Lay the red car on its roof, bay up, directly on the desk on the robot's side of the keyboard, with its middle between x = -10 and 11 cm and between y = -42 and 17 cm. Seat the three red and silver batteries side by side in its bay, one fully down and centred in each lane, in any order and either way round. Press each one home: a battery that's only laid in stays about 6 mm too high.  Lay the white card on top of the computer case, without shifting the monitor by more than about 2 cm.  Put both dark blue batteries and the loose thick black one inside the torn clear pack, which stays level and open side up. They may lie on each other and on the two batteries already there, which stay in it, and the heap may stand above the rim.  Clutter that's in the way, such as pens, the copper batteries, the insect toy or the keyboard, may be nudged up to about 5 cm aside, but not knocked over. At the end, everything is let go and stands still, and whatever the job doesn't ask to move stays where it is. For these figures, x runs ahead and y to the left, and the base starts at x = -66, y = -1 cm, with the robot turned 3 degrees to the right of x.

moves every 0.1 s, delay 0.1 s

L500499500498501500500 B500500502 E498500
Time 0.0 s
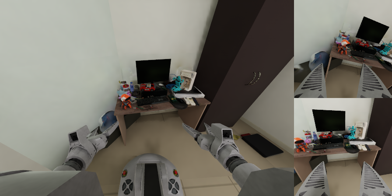C533 R571605339500537593600500500119e552562177 L440606337498537593594470514119e458564176 E500533

L500497501495501501500
L501493503490503502500e471534519
L502490505487505503500e401537532
L507486508485507504500
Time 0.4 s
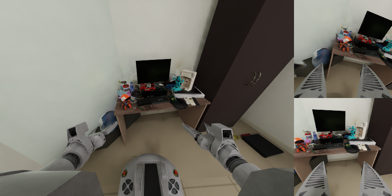C533 R571605339500537593600500500119e552562177 L438605337499547588595472516119e449570180 E500533

L505487506480508506500e338521594
L504483505480510508500e311460593
L500484500478511511500e300399595
L496489496479509510500e334399585
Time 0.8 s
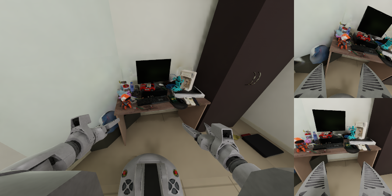C533 R571605339500537593600500500119e552562177 L441602341503553585595472515119e420571192 E500533

L497496493481507509500e377412574
L499500493484504507500e420434559
L501501495490503505500e458460538
L502500500498502503500
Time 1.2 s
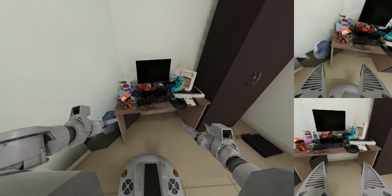C533 R571605339500537593600500500119e552562177 L440601339503567575597481513119e390554206 E500533

hold
hold
hold
B505501500
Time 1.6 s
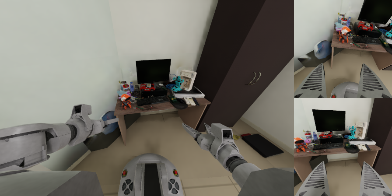C533 R571605339500537593600500500119e551562178 L440601340503566575597481513119e388552209 E500533

B510502501
B515502501
B519503501
B521504501
B522504501
B522505501
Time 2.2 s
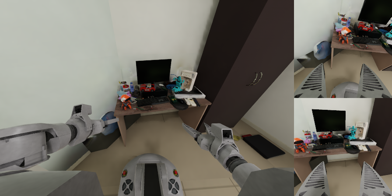C534 R571605336500537593600500500119e551562173 L439601337503566575597481513119e387551206 E500533

B522505501
B522505501
B522505501
B522504500
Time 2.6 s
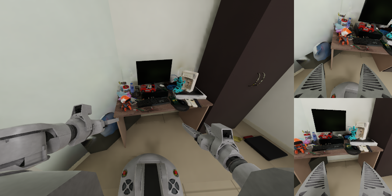C534 R571607336501537593600500499119e550564174 L439603337503566575597481512119e387554206 E500533

B522504500
B522504501
B522504501
B522505501
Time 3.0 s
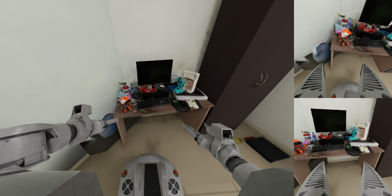C534 R572608334501537593600500499119e550565172 L441604336504566575598481512119e387554206 E500533

B522505501
B522505501
B522505500
B522504501
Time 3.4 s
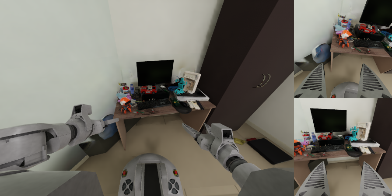C532 R571601337500537593600500501119e553558175 L440597337502566575597481514119e389548206 E500533

B522504501
B522504501
B522505501
B522505501
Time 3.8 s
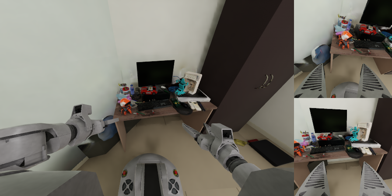C534 R575605332500537593600500500119e555562170 L443601333503566575597481513119e391552202 E500533

B522505501
B522505500
B522504500
B522504501
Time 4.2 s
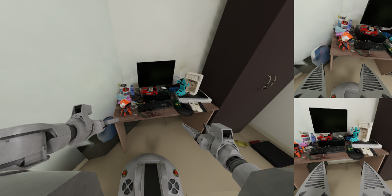C533 R575604336500537593600500500119e555561173 L443600336503566575597481513119e391551205 E500533

B522504501
B522504501
B522505501
B522505501
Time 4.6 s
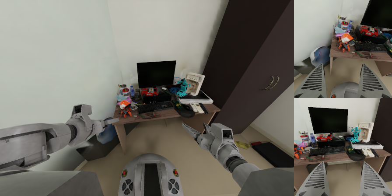C534 R572605338500537593600500500119e552562176 L441601339503566575597481513119e389552208 E500533

B522505501
B522505501
B522504500
B522504500
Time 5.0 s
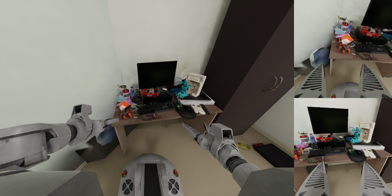C533 R575605336501537593600500500119e555562174 L444601337503566575597481513119e391552206 E500533

B522504501
B522505501
B522505501
B522505501
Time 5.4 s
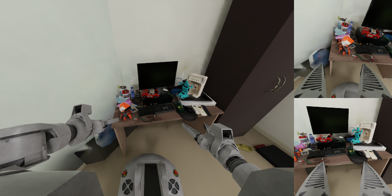C533 R572605337500537593600500500119e552562175 L441600338503566575597481513119e388551207 E500533

B522505501
B522504501
B522504501
B522504501
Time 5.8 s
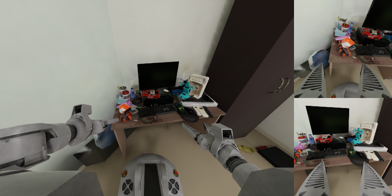C533 R572605339500537593600500500119e553562176 L441601339503566575597481513119e389552208 E500533

B522504501
B522505500
B522505500
B522505501
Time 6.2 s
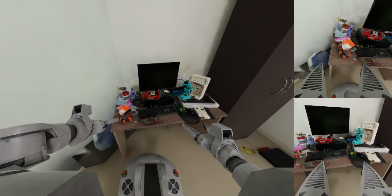C533 R569604336501537593600500500119e549561174 L438599338503566575597481513119e386550207 E500533

B522505501
B522505501
B522504501
B522504501
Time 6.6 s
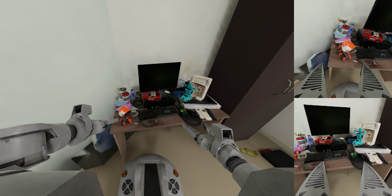C533 R573599340500537593600500500119e553556178 L441594341502566575597481513119e390545209 E500533

B522504501
B522504501
B522505501
B522505501
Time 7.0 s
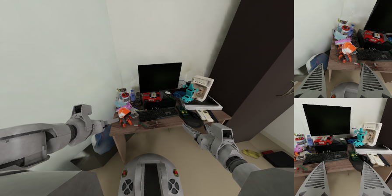C533 R572605336500537593600500500119e552562174 L440601337503566575597481513119e388552206 E500533

B522505501
B522505501
B522504501
B522504500
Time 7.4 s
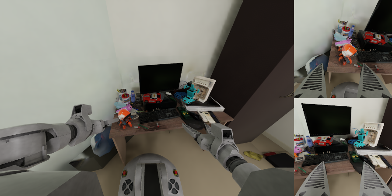C533 R568605335502537593600500498119e546562173 L437600338504566575598481512119e383551207 E500533

B522504501
B522505501
B522505501
B522505501
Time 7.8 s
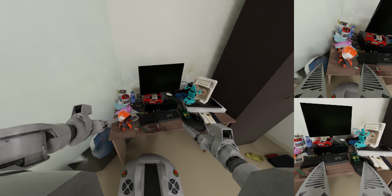C533 R570605336500537593600500500119e550562174 L438601337503566575597481513119e387551206 E500533

B522505501
B522504501
B522504501
B522504500
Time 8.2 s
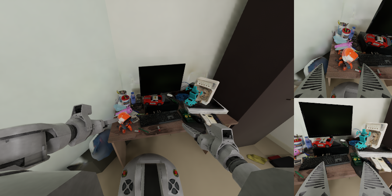C532 R570602340500537593600500500119e550559177 L439598340503566575597481513119e387549209 E500533

B522504501
B522505501
B522505501
B522505501
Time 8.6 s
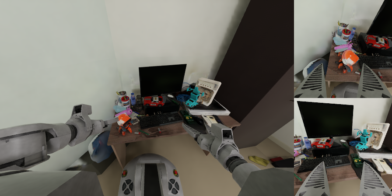C533 R570603335501537593600500499119e548560173 L438599337504566575598481512119e385550207 E500533

B522505501
B522504501
B522504501
B522504500
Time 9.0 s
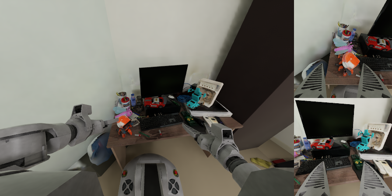C533 R570605337501537593600500500119e549562175 L439601338503566575597481513119e386552207 E500533

B522504501
B522505501
B522505501
B522505501
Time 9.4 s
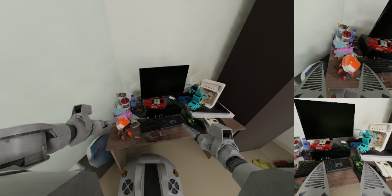C533 R571605336500537593600500500119e551562174 L440601337503566575597481513119e388552206 E500533

B522505500
B522504501
B522504501
B522504501
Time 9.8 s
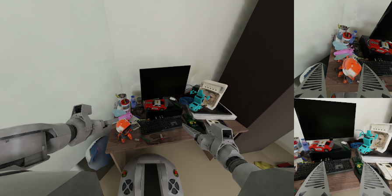C532 R568600338500537593600500500119e549557176 L437595339503566575597481513119e385546207 E500533

B522504501
B522505501
B522505500
B522505501
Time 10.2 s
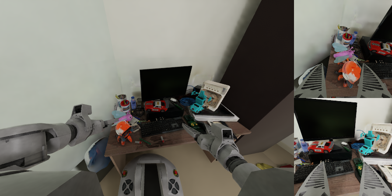C533 R569603337501537593600500500119e549560175 L438599338503566575597481513119e386550207 E500533

B522505501
B522504501
B522504501
B522504501
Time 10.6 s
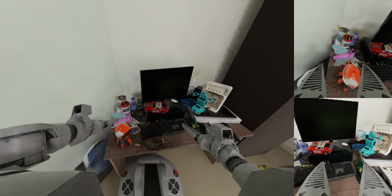C533 R574607337500537593600500500119e553563175 L442602338503566575597481513119e390553207 E500533

B522505500
B522505500
B517504501
B512503501
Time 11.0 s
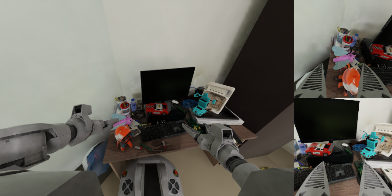C532 R567601335502537593600500498119e544558172 L435597338504566575598481511119e381548207 E500533

B508502500
hold
hold
hold
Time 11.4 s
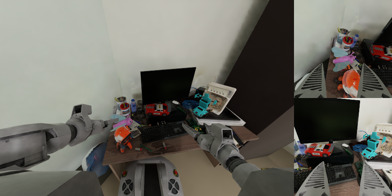C532 R568601337500537593600500500119e549558175 L437597337503566575597481513119e386548206 E500533

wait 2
R497499501501500501500e500501500
R487498505502498505500e500504502
R472495511505496510500e500508505
R458490517508495515500e500513507
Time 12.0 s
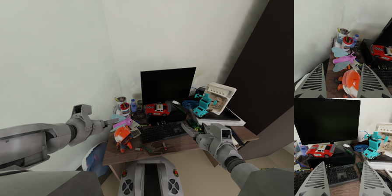C532 R563600339495534594600506503119e549560176 L437597337503566575597481513119e386548206 E500533

R447484521510494520500e500516510
R440476523512492524500e500521513
R436467523513491527500e501523516
R436459522514491529500e501525518
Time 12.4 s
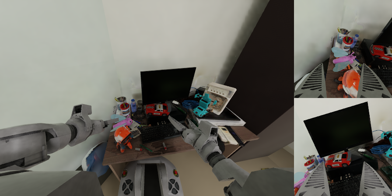C532 R539592347477516596591538516119e549567180 L437597337503566575597481513119e386548206 E500533

R437452520515491532500e501526520
R443449516515492534500e501527523
R452449513515492534500e502528525
R461454511513493534500e503528528
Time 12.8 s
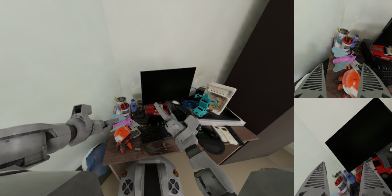C532 R515573352465483592561571536119e549576189 L437597337503566575597481513119e386548206 E500533

R469461511510494534500e503528530
R475472511508494533500e504527532
R480485512505495531500e505526533
R483501514502496527500e505524534
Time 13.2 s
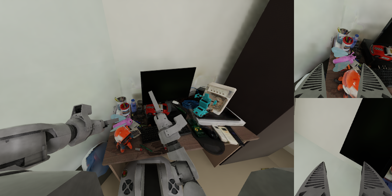C532 R503562356473459587518587547119e550586200 L437597337503566575597481513119e386548206 E500533

R484515516499497523500e506522535
R484528518496498519500e507520535
R483539519493499515500e507518536
R485547518492500511500e508516535
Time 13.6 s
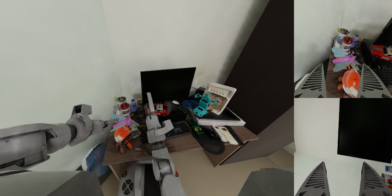C532 R496573362482458589489591540119e552594213 L437597337503566575597481513119e386548206 E500533

R487553517492501506500e508514535
R491557517491502502500e508512534
R495557516491502498500e508510532
R500554514493503496500e508508529
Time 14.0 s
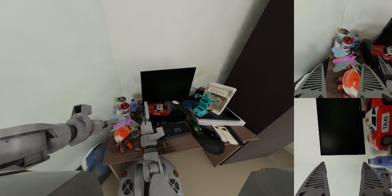C532 R491597368485470594484595527119e555599225 L437597337503566575597481513119e386548206 E500533

R505550512494503494500e507506527
R508544511494503493500e507505523
R510537509495504493500e506503520
R511529507497503493500e504502517
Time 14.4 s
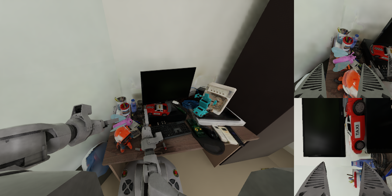C532 R492616371487481597492598519119e558601234 L437597337503566575597481513119e386548206 E500533

R510519506498502495500e504502512
R507512503499502497500e502501507
R503504501e500500504
hold
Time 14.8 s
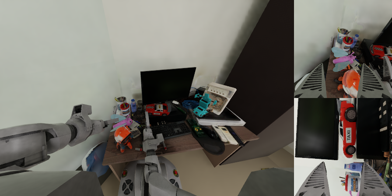C532 R495621373488483598498598517119e559601238 L437597337503566575597481513119e386548206 E500533

hold
hold
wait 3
R500500504500500500460 L503500502499502501500
R499500508500500500460 L507500504499505501500
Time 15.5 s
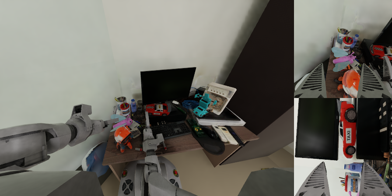C532 R495621373489483598498598517100e558601239 L438597337503567574597482512119e384545208 E500533

R498500518500500500465 L513498510499510504500e482470525
R497500525500499500490 L520499512498514506500e478459538
R497499531 L527502513496517507500
R497498532 L527501515496518507500
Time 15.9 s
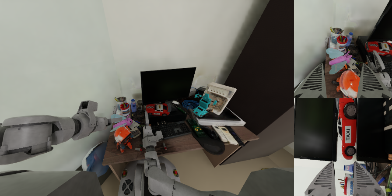C532 R494622381488483598498598517064e556601244 L445597342512570571599487496119e378535220 E500533

R496498533 L526498517498518508500
R497498534 L526497517498518508500
R496498534 L527498516497519508500e501462549
R496498533501500501500 L526498517497518508500e505462548
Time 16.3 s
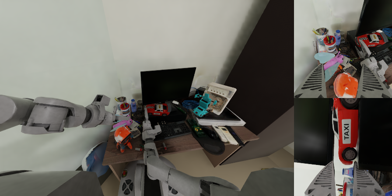C532 R493622394488483598498598517064e552600253 L456596349522574564596496472119e376525238 E500533

R497498526 L527501515497518508500
R497497520 L526498516497518508500
R499498511500500500460 L527485526500520508500
R500498505500500500460 L532478534501523509500e506530584
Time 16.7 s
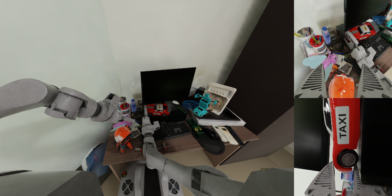C532 R491621401488482598498598518046e548599258 L463602349527579554590499457119e377521252 E500533

R501500501500500500460 L539475538500528511500e514534602
R500500501500500500462 L551472541500534513500e524529618
R500500501500500500463 L553470536501534512500e524514609
R499500498500498500463 L563468537502538514500e534502619
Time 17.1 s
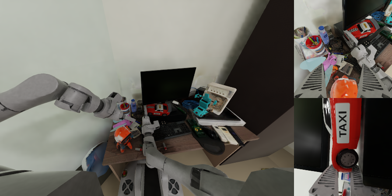C532 R491621402488482598498598518038e549599259 L465604354530582549586498450119e378528265 E500533

R498501494499496500490 L565469537502540516500e542477619
R494504485498491499490 L565473539502538517500e549458615
R490506478498487499490 L560479539502533518500e556444605
R494507483498490499490 L543481533502524516500e547444578
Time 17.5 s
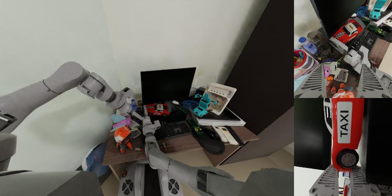C532 R489620398478482596496598517036e556600257 L482602360537586536568501427119e386528289 E500533

R495507483498491499490 L536486533502516514500e548451563
R493507480497489499490 L533489533503509509500e546465547
R492508479497489499490 L531495524502505505500
R495508479498489499490 L530504517499502504500
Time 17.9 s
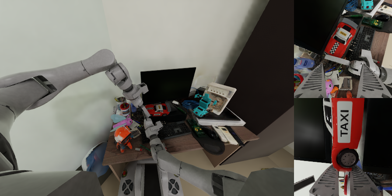C532 R488621392466484593495599515035e569600255 L495602370530590531555510417119e403516310 E500533

R496508478498488499490 L530510517498501504500
R497508478498488499490 L532512516498501504500e542484522
R499508486498493499490 L520507509e527480512
R500509481498491499490 L519498513501500501500
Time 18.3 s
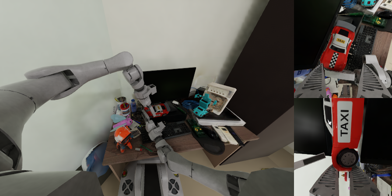C532 R487621385453485587494599514034e581598254 L505607375525593527553510416119e416513319 E500533

R500509475498488500490 L517502513500499502500
R501509480498490499490 L514504507
R502508483498492499490 L506501503e510482501
R501505483498491500478 Le504478498
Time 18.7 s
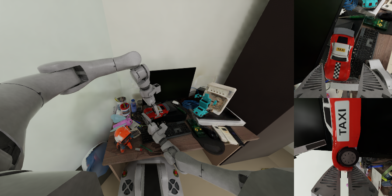C532 R487623378442487581493599511022e589596253 L509610377523594525554510416119e423509321 E500533

R501505485498492500479 L502491507
R499504487499493500479 L501493504
R498503488499494500490
R498503492499496500490 Le503482497
